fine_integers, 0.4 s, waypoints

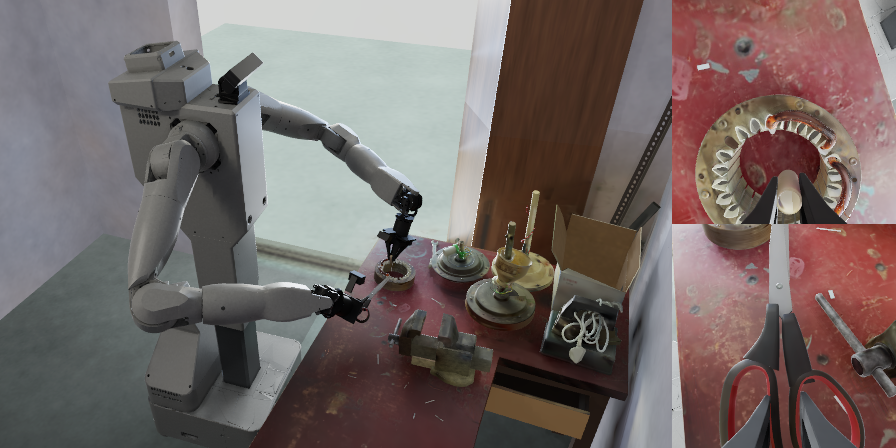R 545 -221 159, 26 68 -69, 93 -36 0, 18. L 576 126 107, -17 -34 -93, -90 43 1, 13. Base. Camera 877 -1489 1365, -25 79 -56, 95 30 0
54540,-22146,15885,-20905,-14405,-9007,1794,57624,12613,10706,14935,-23649,2855,1269,0,0,0

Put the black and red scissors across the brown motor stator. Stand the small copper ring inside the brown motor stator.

54701,-22012,15949,-20833,-14551,-8966,460,57510,12065,10666,14789,-23709,2841,0,0,0,1
